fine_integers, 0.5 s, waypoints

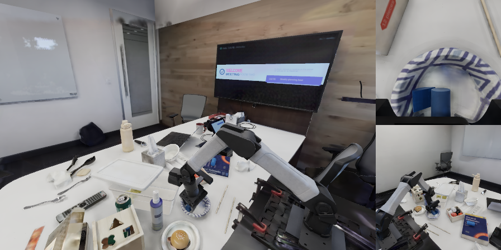R 441 99 25, 9 -39 -92, -99 6 -12, 46. Camera 87 534 648, 62 -71 -34, -75 -66 3
44104,9888,2482,19509,-21324,5256,4638

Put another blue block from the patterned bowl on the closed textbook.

44639,10045,4419,19566,-21503,5519,0
